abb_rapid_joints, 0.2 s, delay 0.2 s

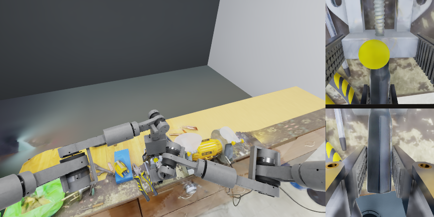R joints -53 107 40 -82 3 87 62, 425 14 35, 41 9 -91, 20 -98 0, 24. L joints 22 114 -45 -39 -44 85 -74, 496 28 39, 0 -1 -100, 21 -98 1, 66. Torso joints 232. Base. Camera 56 -2 761, 77 0 -64, 0 -100 0
T_ROB_R: MoveAbsJ [-53.5,107.3,39.9,-82.1,3.3,87.0,62.0], vmax, fine, tool0;
T_ROB_R: g_MoveTo 24.0;
T_ROB_L: MoveAbsJ [21.6,114.1,-45.2,-39.0,-43.7,85.4,-74.3], vmax, fine, tool0;
T_ROB_L: g_MoveTo 65.9;
Set_torso [232.0];
Set_base [0.0,0.0,0.0];

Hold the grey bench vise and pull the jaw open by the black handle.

T_ROB_R: MoveAbsJ [-55.4,107.3,37.3,-85.7,1.7,89.5,63.8], vmax, fine, tool0;
T_ROB_R: g_MoveTo 16.4;
T_ROB_L: MoveAbsJ [21.6,114.1,-45.1,-39.2,-43.7,85.5,-74.6], vmax, fine, tool0;
T_ROB_L: g_MoveTo 60.1;
